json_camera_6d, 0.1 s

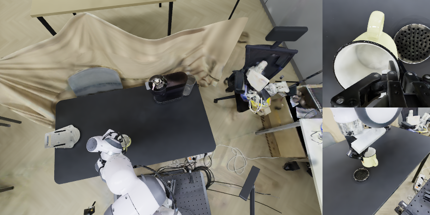R -321 261 1118, 13 20 97, -95 30 7, 9. Camera 1258, 0 -31 -95
{"arm": {"position": [-0.321, 0.261, 1.118], "rotation": [0.281, 0.932, -0.228, -0.951, 0.303, 0.067], "gripper": 0.009}}

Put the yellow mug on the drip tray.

{"arm": {"position": [-0.358, 0.281, 1.114], "rotation": [0.402, 0.896, -0.189, -0.910, 0.414, 0.032], "gripper": 0.000}}
